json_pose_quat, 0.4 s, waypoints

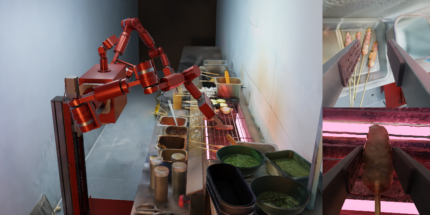R 607 -145 250, 64 4 -77, 6 -100 -1, 35. L 341 541 193, 37 -32 -87, -13 -95 30, 33. Camera 477 -1712 904, -10 93 -34, 99 11 0
{"right": {"position": [0.607, -0.145, 0.250], "rotation": [0.013, -0.939, -0.027, -0.341], "gripper": 0.035}, "left": {"position": [0.341, 0.541, 0.193], "rotation": [0.161, 0.966, -0.032, 0.199], "gripper": 0.033}}

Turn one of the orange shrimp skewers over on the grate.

{"right": {"position": [0.607, -0.145, 0.248], "rotation": [0.014, -0.938, -0.032, -0.345], "gripper": 0.034}, "left": {"position": [0.344, 0.540, 0.197], "rotation": [0.162, 0.965, -0.035, 0.203], "gripper": 0.032}}
